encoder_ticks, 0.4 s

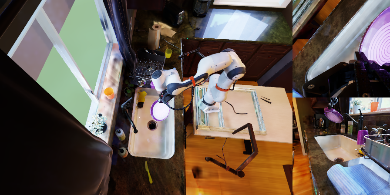R joints 6 -8 11 -117 10 94 62, 415 170 280, -31 6 -95, 72 67 -19, 3. Camera 518 752 1428, 5 -46 -89, -99 -11 0
2113,1963,2173,715,2161,3122,2755,3

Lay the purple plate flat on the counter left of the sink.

2199,1966,2256,629,2240,3339,2717,0
